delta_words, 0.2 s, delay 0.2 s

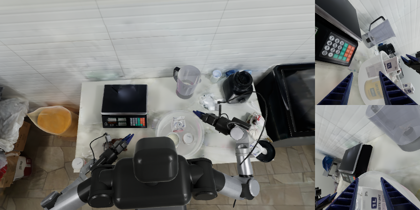R 225 1084 350, -69 36 63, 62 74 25, 44. L -192 1165 217, 60 22 77, 51 -84 -16, 52. Camera 1333, -2 94 34, 100 2 0

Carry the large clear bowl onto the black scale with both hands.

R right 40 down 6 near 51 tipnear 4 cw 7 tipleft 16 close 3 L right 38 down 5 away 6 tipnear 4 cw 2 tipright 12 close 11
